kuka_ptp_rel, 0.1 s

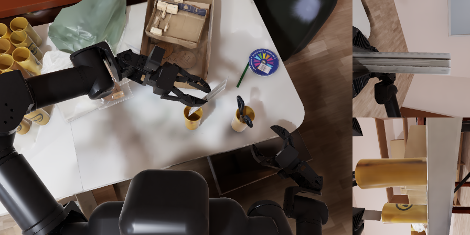R joints 39 -23 -24 -108 144 17 -53, 322 -314 97, 77 64 1, -64 77 0, 94. L joints 60 149 49 -101 95 -19 -46, 376 -108 327, -33 -91 -26, -94 34 0, 31. Camera 59 -22 1138, 30 -1 -95, -3 -100 0

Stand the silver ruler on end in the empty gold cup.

R: GRIP(94.1)
L: PTP_REL {A1 0.11, A2 0.33, A3 0.12, A4 0.26, A5 0.06, A6 0.05, A7 0.03}
L: GRIP(0.0)
